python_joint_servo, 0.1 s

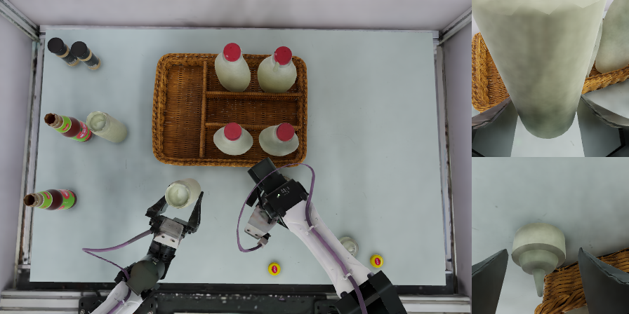R joints 35 114 79 -57 0 -116, 328 -118 26, 0 -1 -100, 49 87 -1, 72. L joints -41 85 12 75 -20 3, 313 114 146, 93 -36 5, -36 -93 -3, 58. Camera 302 1 1008, 11 0 -99, 1 -100 0
right.servo_j([0.616, 1.983, 1.386, -0.986, 0.001, -2.018])
right.gripper.move(0.072)
left.servo_j([-0.714, 1.482, 0.217, 1.314, -0.346, 0.056])
left.gripper.move(0.058)

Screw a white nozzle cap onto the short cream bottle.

right.servo_j([0.615, 1.985, 1.351, -0.954, -0.004, -2.018])
right.gripper.move(0.073)
left.gripper.move(0.040)
